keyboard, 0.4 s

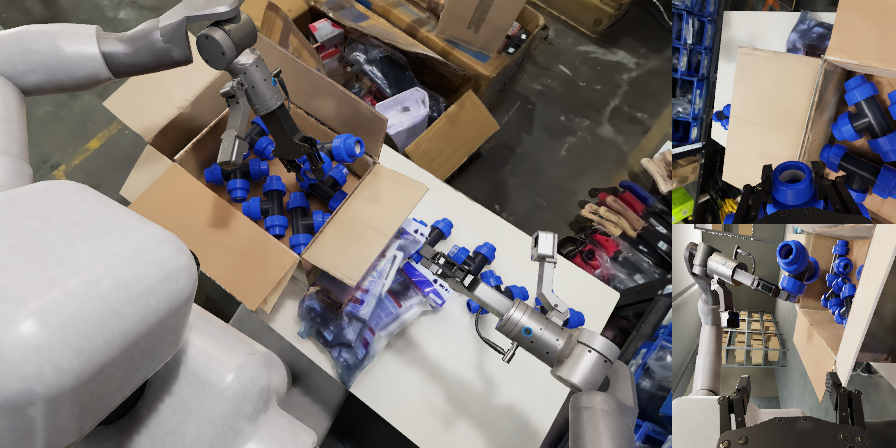R 145 627 177, -77 12 62, 21 98 6, 72. L -48 670 348, 44 75 -50, -76 60 24, 37. Camera 1058, 0 94 35, 100 0 0

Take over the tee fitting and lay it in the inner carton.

L> a16 f40 w17 i7 e2 j5 x37
